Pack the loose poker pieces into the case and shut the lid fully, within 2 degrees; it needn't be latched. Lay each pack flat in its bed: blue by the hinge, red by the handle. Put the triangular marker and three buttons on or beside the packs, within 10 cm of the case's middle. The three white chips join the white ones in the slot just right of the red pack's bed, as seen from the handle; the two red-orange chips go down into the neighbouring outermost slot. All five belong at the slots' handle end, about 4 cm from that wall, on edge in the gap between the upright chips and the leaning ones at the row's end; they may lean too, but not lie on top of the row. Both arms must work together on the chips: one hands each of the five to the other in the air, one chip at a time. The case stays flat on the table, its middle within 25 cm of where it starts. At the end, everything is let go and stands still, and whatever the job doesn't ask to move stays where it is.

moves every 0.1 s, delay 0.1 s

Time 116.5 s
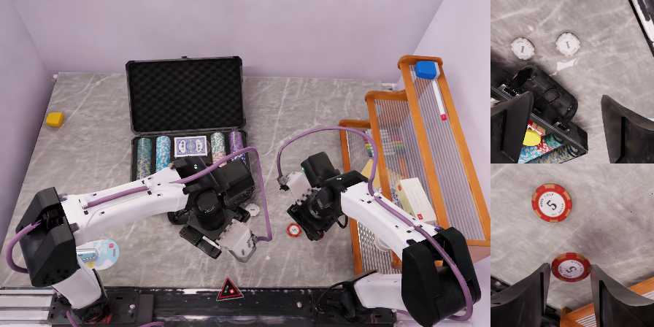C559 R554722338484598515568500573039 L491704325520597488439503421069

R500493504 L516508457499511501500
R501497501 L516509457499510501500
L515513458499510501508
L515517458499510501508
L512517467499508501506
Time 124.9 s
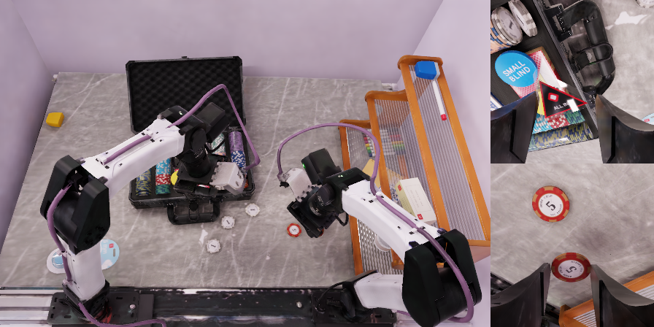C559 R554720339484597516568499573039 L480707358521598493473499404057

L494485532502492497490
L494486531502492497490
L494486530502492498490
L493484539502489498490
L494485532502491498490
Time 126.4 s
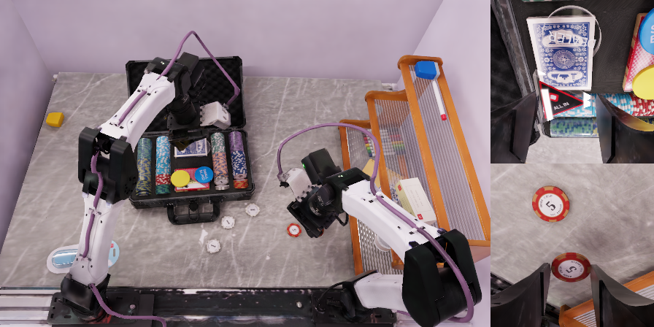C559 R554720339484597516568499573039 L469710396522597502506500400057

L503495502502498498490
L504497501502498498490
L504498502503498498490
L504498503503498498490
L504497504504498498490
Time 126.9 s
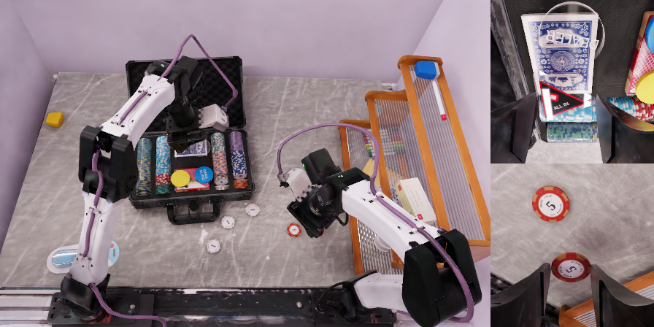C559 R554720339484597516568499573039 L468714395522598499507498400057

L505492506505498498490
L505490505504498498490
L504486505505498498490
L504485504504499498490
L504486504504499498490
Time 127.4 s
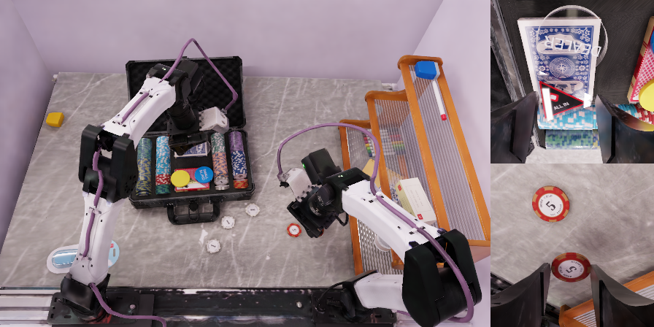C559 R554720339484597516568499573039 L468716395522598500508498400057

L504485503504499498490
L504486503504499498490
L504486504504499498490
L503486503504500498490
L503486503504500498490
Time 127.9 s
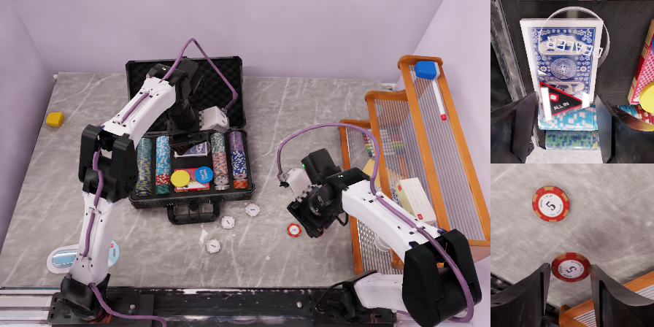C559 R554720339484597516568499573039 L468716396522598500509498400057

L503487503504500498490
L503490502
L502495501
hold
L501504499
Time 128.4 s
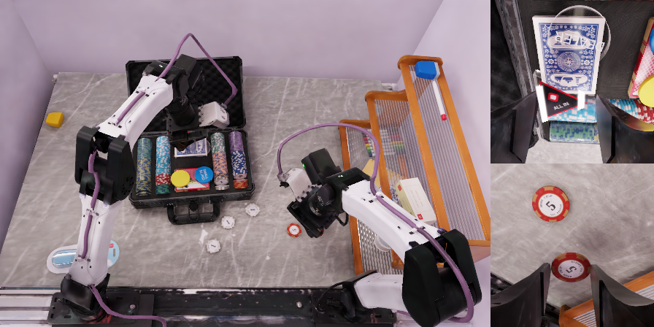C559 R554720339484597516568499573039 L469712397524597505510502400057

L501504499
L501504499
L501504499
L500504499
L500504499
L500504499
L500504499
L500504499
L500503499
L500503499
L500503499
R495497501500497501490 L500510499
R490495503500495503490 L501518499498499501490
R486492504500492504490 L501523499
R483490506500491505490 L501524499
R479487507500489506490 L500520499499500500514
R477487507499488507490 L500515499499500500512
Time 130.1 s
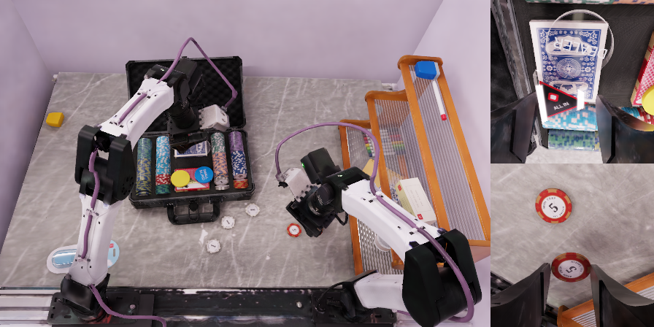C559 R553719339482597516565500576038 L469716397524597504510502401058

R477488505498488507490 L500510500499500500510
R477488504498488507490 L501505500
R477488504498488507490 L501490498500501500500
R477488504498488507490 L501475496500502499500
R481490503498490506490 L501472495
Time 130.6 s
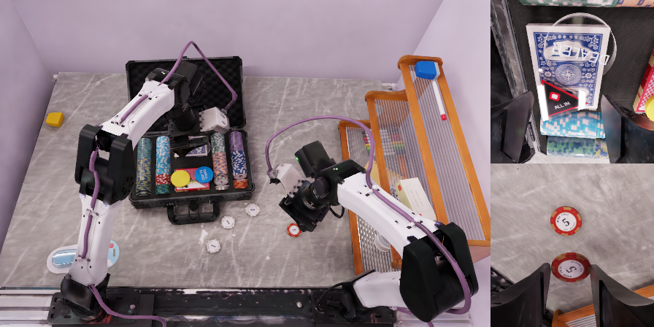C559 R547716341475596513556503583039 L469717397524597504510502401069

R481490502498490507490 L503464491504505497500
R480489502498490507490 L504463484505508496500
R477488503498489507490 L507463475509514493493
R475487504498488508490 L511461473514518490493
R476487504498488508490 L513466472517521488490
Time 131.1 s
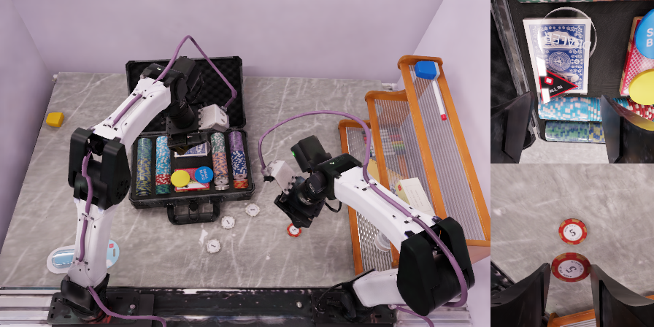C559 R542714343469595510548506588039 L469709392527596506505504400065

R477487503497488508490 L517470478520522486495
R476487503497487508490 L519475482521523485492
R475487502497487508490 L520478483522524485495
R475487501498487508490 L521478483522524485492
R476487501498487508490 L521476482523524484495
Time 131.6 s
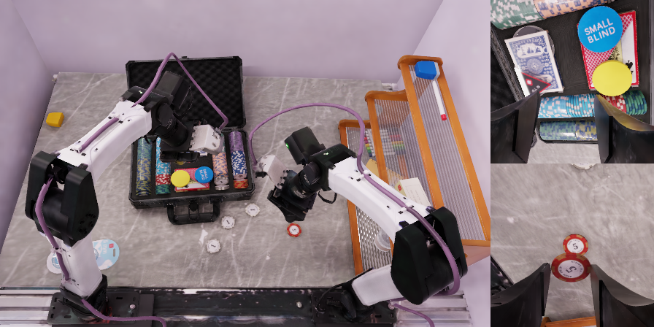C559 R536711345462593505537510592039 L472702379542590513484522404054

R476487501498487508490 L522475482523524484492
R476487502497487508490 L521475480522524484495
R475487501497487509490 L522475480522524484492
R474486501497486509490 L522476479522524485495
R467482502497482512490 L521477477522524485492
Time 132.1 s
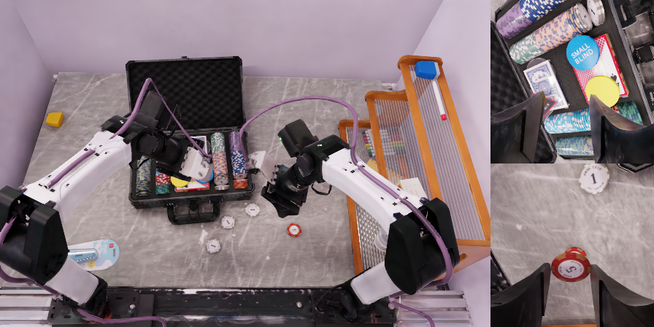C559 R530708347457590500525512596039 L477696369560578518467545417043

R460479504496479513490 L521477476522524485495
R455476504496476515490 L520477475522524484492
R454476503496474516490 L520477475521524484494
R456476500495473516490 L521477474521525485492
R457475499495473516490 L521477473521525485495
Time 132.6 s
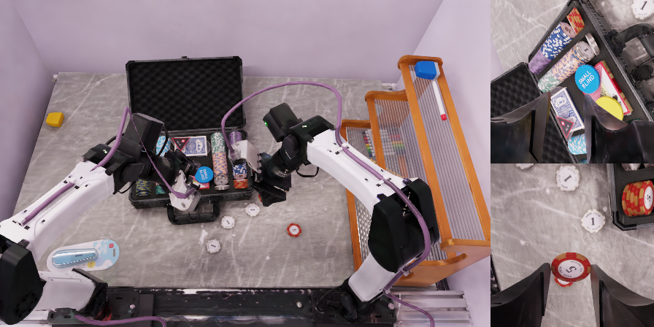C559 R518701351448584489501514599038 L482691359576563516458566438032

R457475498494473516490 L522480473520523485492
R457475495494473516490 L523483473519522486495
R469481491494480513490 L530491482515517489500
R481488488494487509490 L534498491512512492500
R491492485494493506490 L533503498508507494500
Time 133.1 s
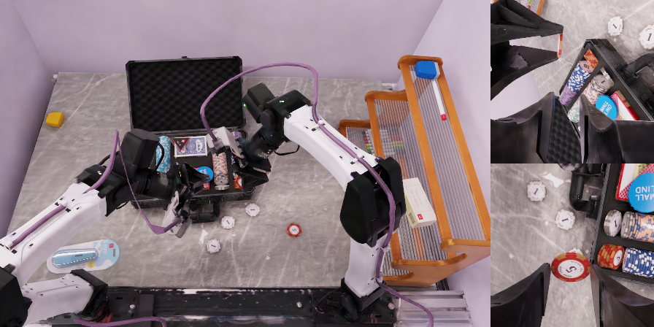C559 R505695356441577473473512595038 L489687349586550507456581462024

R493493488494496504490 L526506503505503496500
R492493491495497504490 L520507507503500497500
R492493492496497504490 L516506508502498498500
R492495494496497504490 L513507508502497499500
R494497495497498503490 L510507507501497500500
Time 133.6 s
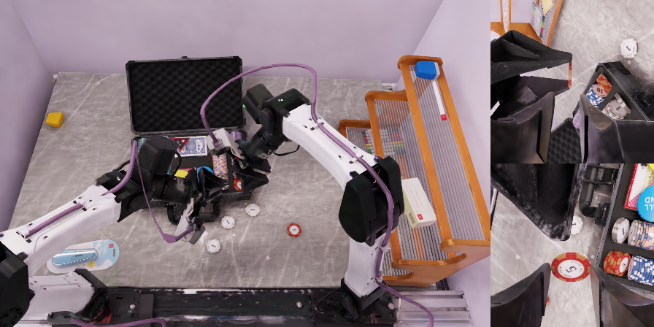C559 R504693353441574469468514594038 L499689347589545503458585469024

R497500497 L509508507501497501500
L508508507501497501500
L508508507501497501500
L507506507501497500500
L504505507501497500500
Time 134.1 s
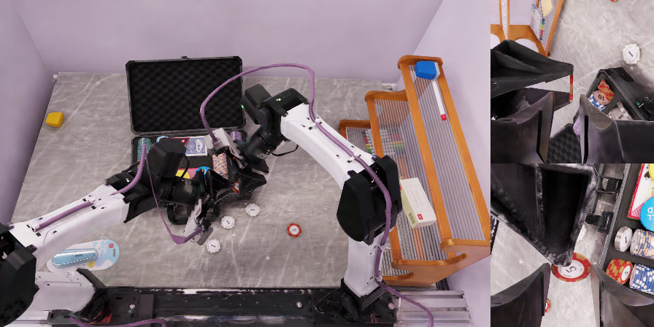C559 R503693352439572466467516593039 L502690347589545503458585469024

L502505506501497500500
L501504506501497501500
L500505505500497501500
L500505504500497501500
L500505504
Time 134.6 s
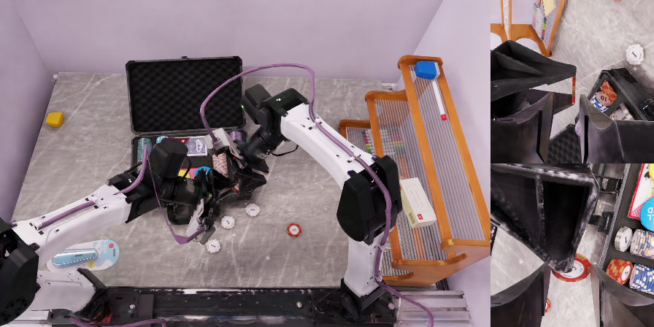C559 R503693352439572466467516593039 L503690348589545504458586470024

L500505504
L500504503
L500502502
hold
hold
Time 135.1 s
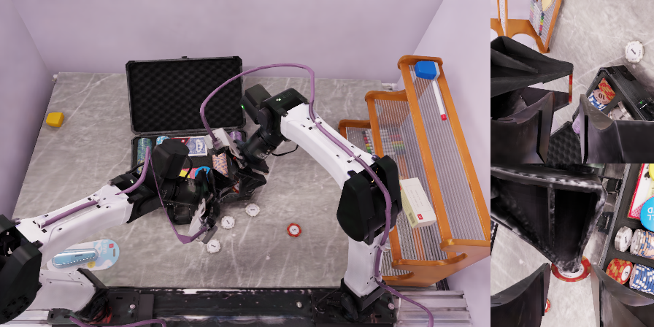C559 R503693352439572466467516593039 L503692349589546506458585469024

hold
hold
L504502499500501500495
L508504499500501500495
L507504499500500500486
L504503501500500500489
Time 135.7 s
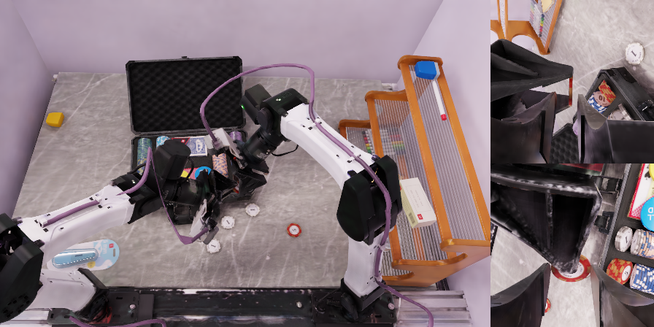C559 R503693352439572466467516593039 L504692349589546505458585469019

L500500502500499500482
L498499502500499500490
R501499501500500499505 L498498502501500499495
R500499501 L499497503
R500499501501500500516 L499497502
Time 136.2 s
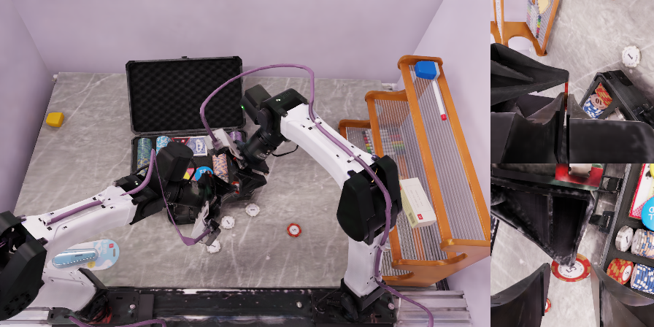C559 R503693352440572466467516593039 L505694348589546505458585468003

R500499501501500500516 L499497501
R500499501501500500513 L499497501
L499497501
R513504502 L499497501
R527510503 L499497501
R527510502 L500497501
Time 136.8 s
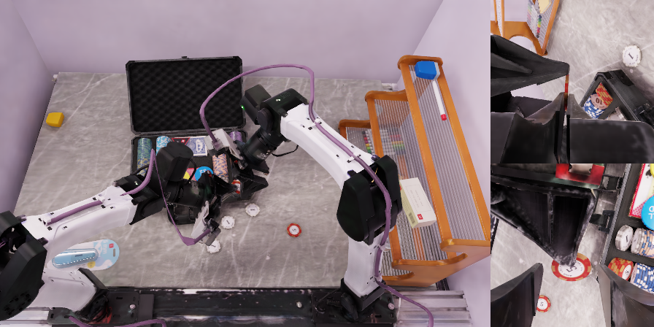C559 R504694352440572465467517593054 L505694349589546505458585468003

R534510499505500498500 L501498501499498500498
R536507494509498497500 L502498502496496500498
R537507490511497495500 L502498503495495500498
R539509491514497494500 L502499504494493501498
R539513493515497493500 L503499506494492501498
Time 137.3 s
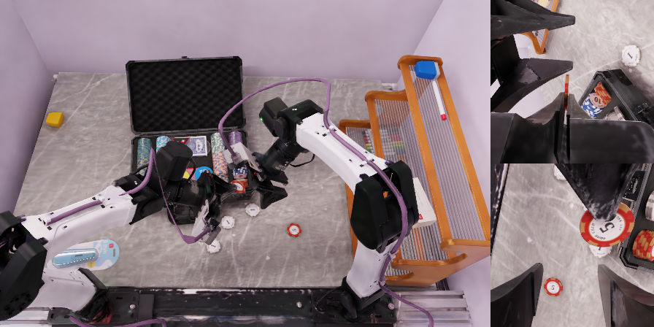C559 R516700348445576466467517593054 L504694349589546506459584465003

R542518491516496491500 L503498507493491501498
R531512496513497493500 L504497507495493501498
R531513498514497493500 L505496507495493501498
R532515497514497492500 L506496508495493501498
R539521492514497490500 L506495509494492501498
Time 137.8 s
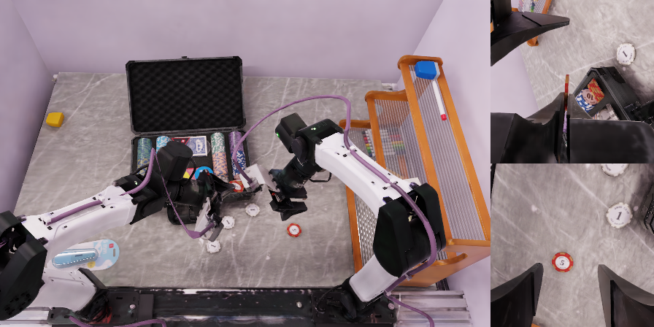C559 R529705342454585475465508593054 L504695350588547509460581457003

R536527493514498491500 L507496511490488501498
R530533498513498493500 L507498513487484502498
R520529504510498495500 L507498511488486502498
R511534509508499497500 L506499512487485502498
R503537513507499499500 L504500512485483502498
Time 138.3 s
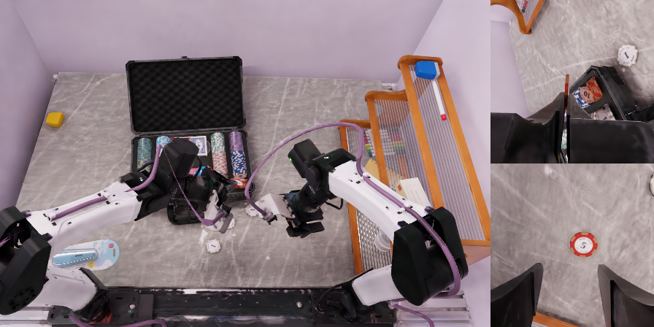C559 R540715336464592483463503593054 L505694353586549514466576445003

R501535511505500500500 L504501510486485502498
R501525510504500500500 L505501511484483503498
R499512510504500501500 L505502511483482503498
R499505509504500501500 L505502513481479504498
R501504505 L504503513480478504498
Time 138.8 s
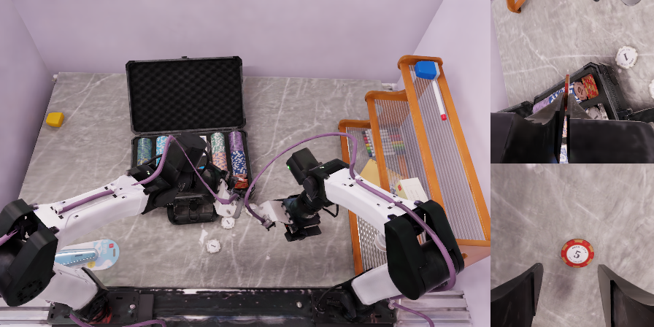C559 R541723338464592486463500593054 L506695357583553520475566429003

R502504503 L503504513479477504498
R503505502 L503505513479477504498
R503504501 L502505512479477504498
R503503501 L503506511479478504498
R501502500 L502508510481479504498
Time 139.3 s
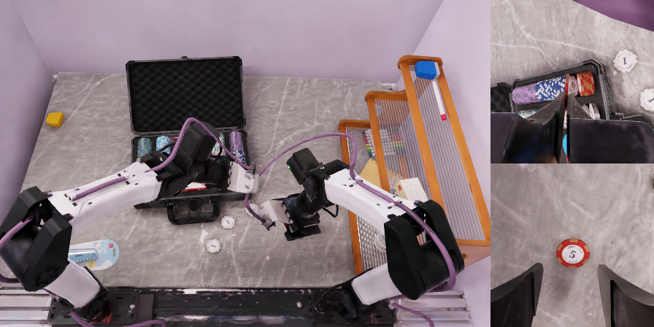C559 R541724339464593488463498593054 L508696362576560526493547412003

L502511510482481504498
L500515508487485503498
L500514506491490503498
L501512504495493502498
L501509505498495502498
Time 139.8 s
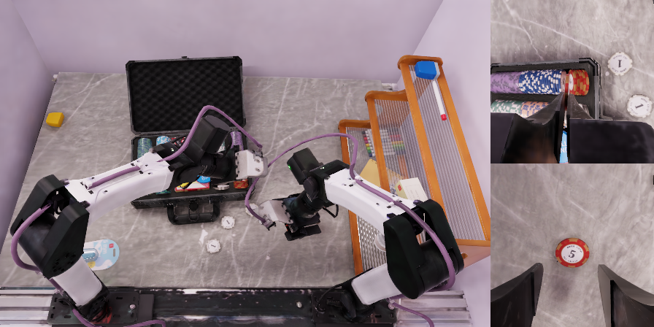C559 R541724339464593488463498593054 L508701365570566526506532405003

L501509506499496501498
L501510507499496501498
L501511507500497501498
L500511506499497501498
L499509505500497501498
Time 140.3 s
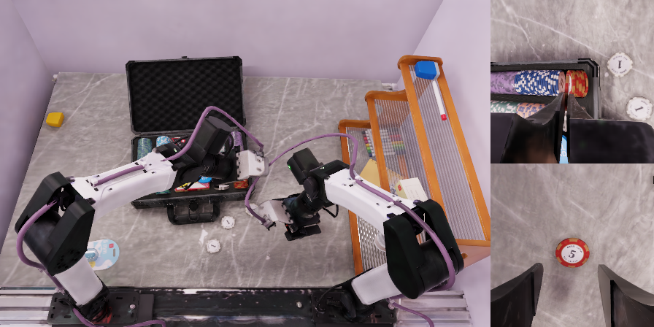C559 R541725339464593488463498593054 L509703365570567526507531405003

L499506505500497501498
L500505504500497501498
L499504504500497501498
L499504504500497501498
L499504504500497501498
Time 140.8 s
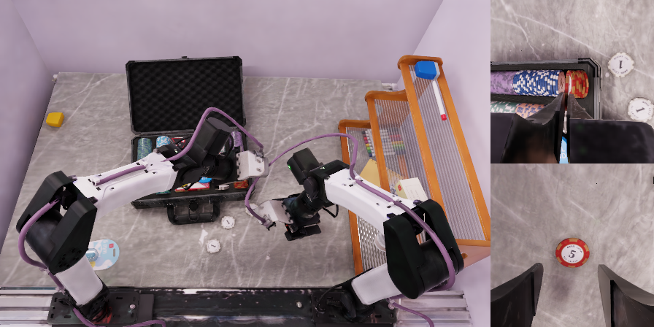C559 R541725339464593488463498593054 L509704366569567527507531405003

L499503503
L500502502
hold
hold
hold
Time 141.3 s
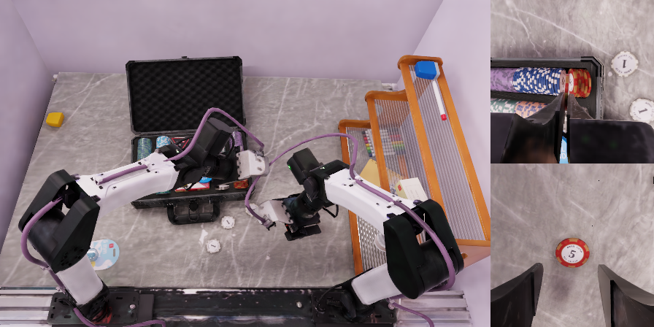C559 R541725339464593488463498593054 L508705367568568528509530405003

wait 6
L502506503
L504513506500500500498
L504520508
L502523508
L500523508
L498522509
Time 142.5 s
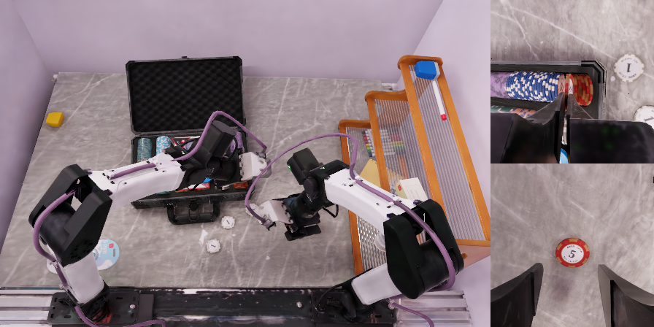C559 R541725339464593488463498593054 L510710369567568528510530405003

L498518509
L497516506
L497513503
L498511501
L499509500499501500514
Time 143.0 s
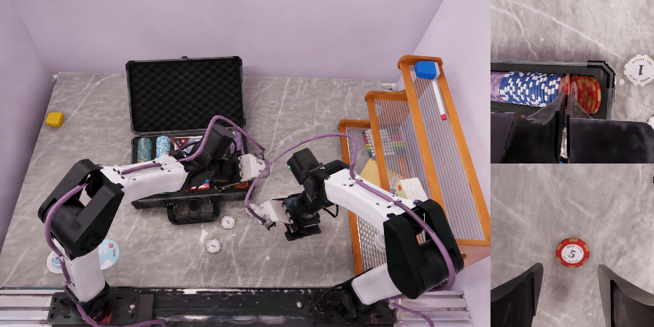C559 R541725339464593488463498593054 L509716372567568530511531405003

L499506500500501500506
L499504499500502499505
L498503499
L498492495
L498480491
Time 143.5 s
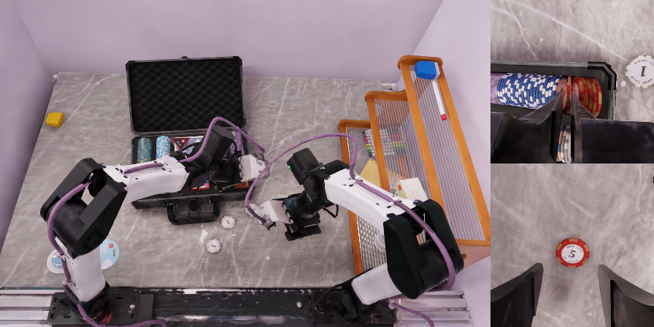C559 R541725339464593488463498593054 L510717372567567530512531406008

L498469487
L499457484
L496454482505507499500
L493456482511513498500
L488463480516518498500
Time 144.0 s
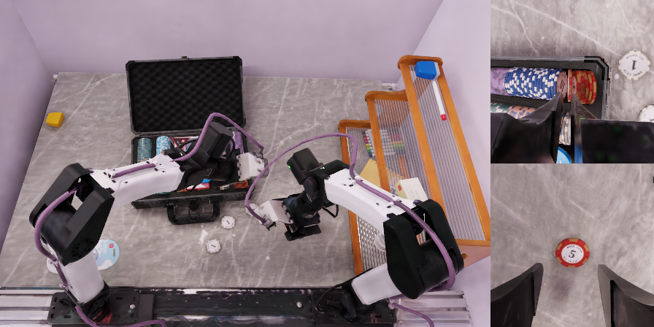C559 R541725339464593488463498593054 L508710370568567530510532406008

L484473477518522499500
L483478476519524499500
L484476481520524498500
L485473484522524497506
L487471484523525496506
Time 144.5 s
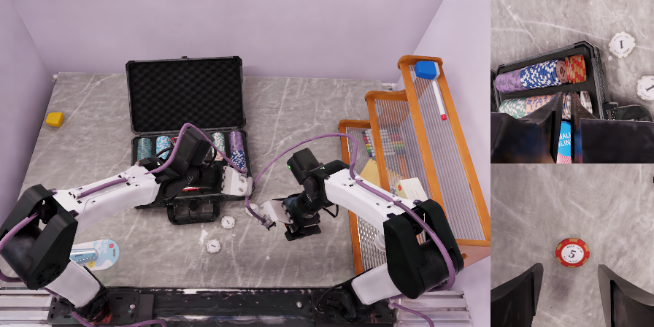C559 R541725339464593488463498593054 L502703362574562526490548413008

L488472482523525496506
L487474481523526496500
R500507500 L487475480522526497500
R500514501 L486477478522526497500
R500513501 L491484481515520498500
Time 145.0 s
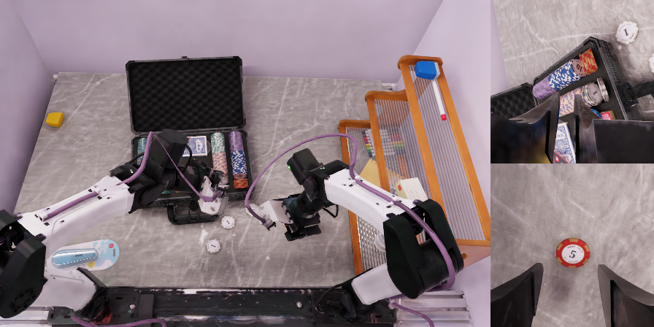C559 R541725339465593487463498593054 L496694358583552522473570433014

R499511503 L491489478513519499500
R497507505 L492492479511518500500
R497507505 L489493479510517500500
R498506504 L491494482507513500500
R498504504 L493495481506512500506
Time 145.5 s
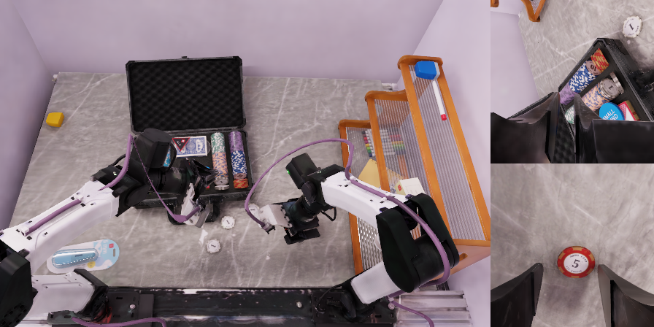C559 R541730338465593486463500593054 L493689355587547516464581453014

R498502504 L494498481505512500506
R498502503 L492498482504511500500
R499503502 L491497483504511500500
R499503502 L492496482504511500500
R499502502 L493496483504511500500
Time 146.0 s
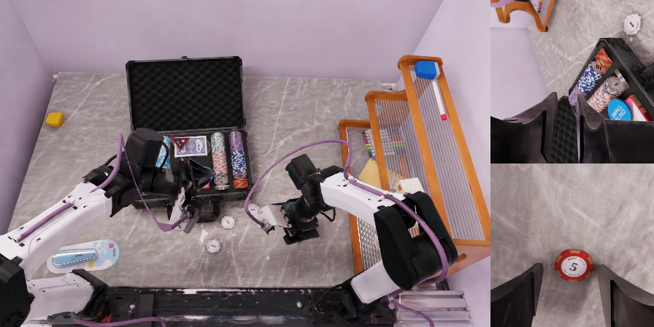C559 R541731339465593487463499593054 L491687353588546512461584462019

R499501502 L495497484502508500500
R499500502 L497498487501506499500
L498497488500505499500
L499498489499504499500
L498499490498504499500
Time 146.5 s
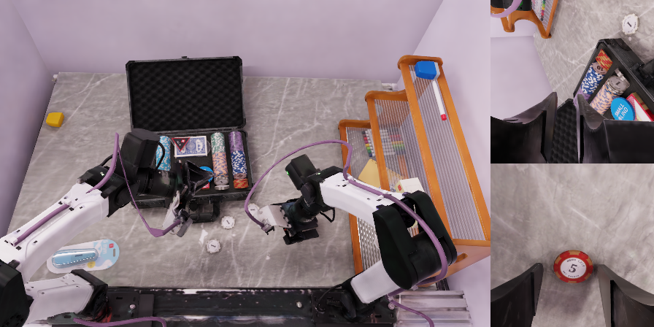C559 R541731339465593487463499593054 L490686351588546509458586469019

L498499491498503500500
L498500494
L500501496
hold
hold
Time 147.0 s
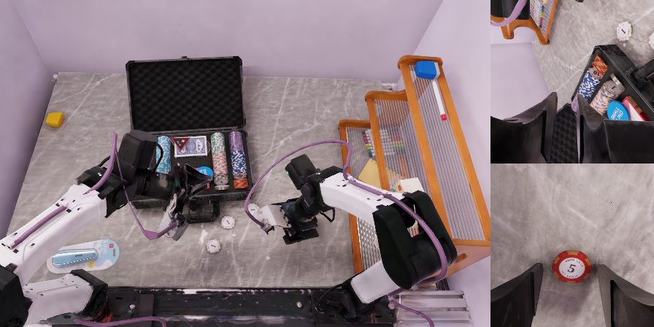C559 R541731339465593488463498593054 L489686349589546505457585469019

L501499501
L501499501
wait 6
L500499501
L500499502
L500499502
hold
L501498501
L501499501
hold
R500501500500500500479 L500498502
R500503501500500500479 L500499502
R500503501500500500478 L500499502
R500503501500500500488
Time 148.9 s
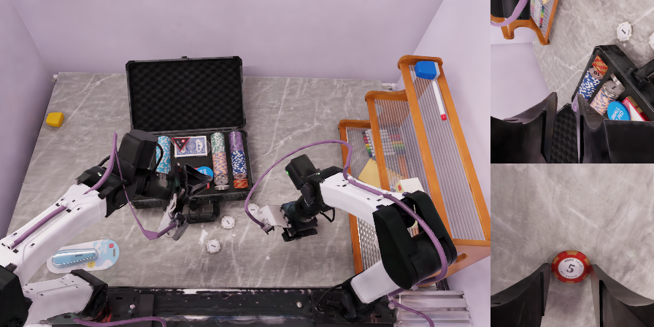C559 R541731339465593488463498593039 L489686349589546505457585469019

R500503501500500500489
R500503501500500500489
R498489502499500501490
R496474502
R488462504497500504490
R479452508495501508490
R479458506495501508490
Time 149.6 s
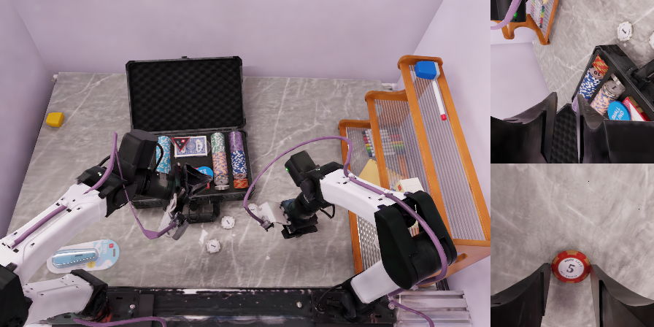C559 R541729340465593487463499593038 L489686349589546505457585469019

R474462502492501510490
R471466499488502510490
R467467500487502511490
R462463503487503513490
R460462501486503514490
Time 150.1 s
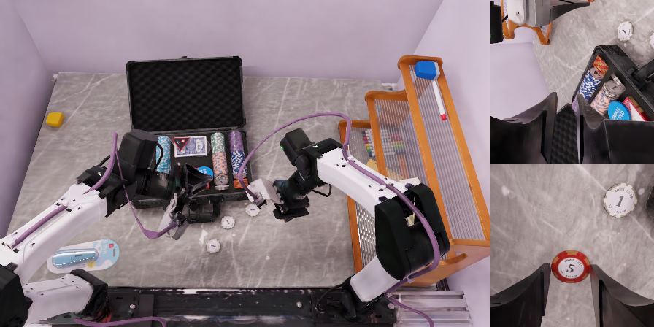C559 R532717346455588483464500593038 L489686349589546505458585469019

R459462500485503514490
R458461501485503515490 L508504500
R458460500485503515490 L517508501
R459460499485503515490 L522512502
R460461499485503514490 L522515502
